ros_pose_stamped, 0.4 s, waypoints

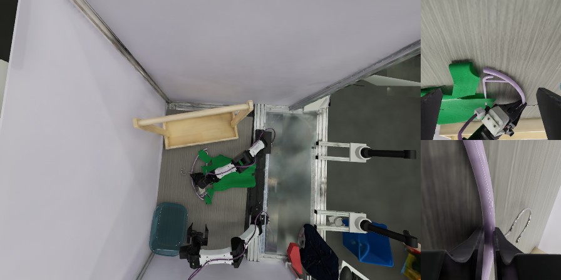R 519 -2 16, 73 25 -64, 64 7 76, 10. L 434 328 124, -1 -16 -99, 100 0 -1, 88. Camera 388 -219 1258, 0 -6 -100, -100 -7 0
right_pose: {position: {x: 0.5189, y: -0.0018, z: 0.0158}, orientation: {x: 0.576, y: 0.697, z: 0.364, w: 0.224}}
right_gripper: {position: 0.0103}
left_pose: {position: {x: 0.4342, y: 0.3283, z: 0.1239}, orientation: {x: 0.706, y: 0.704, z: -0.060, w: 0.052}}
left_gripper: {position: 0.0883}

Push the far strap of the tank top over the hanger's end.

right_pose: {position: {x: 0.5179, y: -0.0006, z: 0.0191}, orientation: {x: 0.573, y: 0.700, z: 0.363, w: 0.223}}
right_gripper: {position: 0.0003}
left_pose: {position: {x: 0.4344, y: 0.3283, z: 0.1241}, orientation: {x: 0.706, y: 0.704, z: -0.060, w: 0.051}}
left_gripper: {position: 0.0890}
